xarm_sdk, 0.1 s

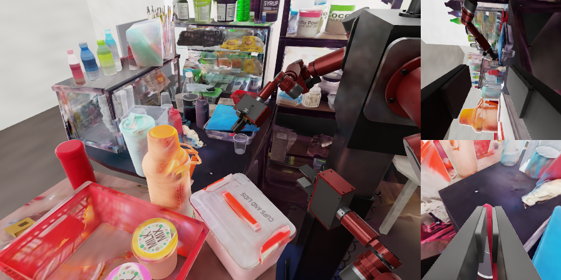R 440 -96 129, 52 53 -67, 71 -70 0, 6. L 182 162 157, 60 -80 1, -3 -4 -100, 43. Camera 307 770 675, 22 -79 -57, -96 -26 -1
right.set_servo_cartesian([440.3, -95.9, 129.4, 179.8, -47.9, 45.6])
right.set_gripper_position(63)
left.set_servo_cartesian([182.3, 162.0, 157.0, -89.5, -2.7, -143.0])
left.set_gripper_position(465)

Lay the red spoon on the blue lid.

right.set_servo_cartesian([447.0, -144.0, 130.1, 179.5, -47.2, 40.8])
right.set_gripper_position(34)
left.set_servo_cartesian([182.3, 162.0, 156.9, -89.5, -2.6, -143.0])
left.set_gripper_position(455)
